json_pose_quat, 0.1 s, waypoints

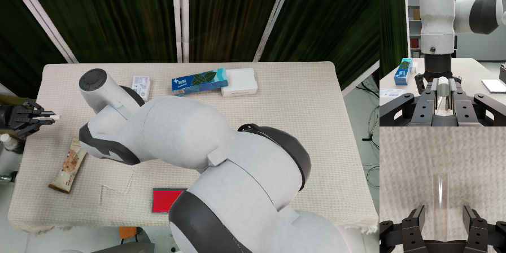R 478 242 24, -1 0 -100, -99 15 1, 47. L 451 440 161, 6 -100 1, -100 -6 0, 13. Camera 172 -2 859, 37 2 -93, 6 -100 1
{"right": {"position": [0.478, 0.242, 0.024], "rotation": [0.002, 0.652, -0.758, -0.003], "gripper": 0.047}, "left": {"position": [0.451, 0.440, 0.161], "rotation": [0.488, 0.514, -0.481, 0.517], "gripper": 0.013}}

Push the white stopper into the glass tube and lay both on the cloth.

{"right": {"position": [0.483, 0.244, 0.022], "rotation": [0.001, 0.653, -0.757, 0.002]}, "left": {"position": [0.450, 0.440, 0.160], "rotation": [0.490, 0.514, -0.481, 0.514], "gripper": 0.004}}
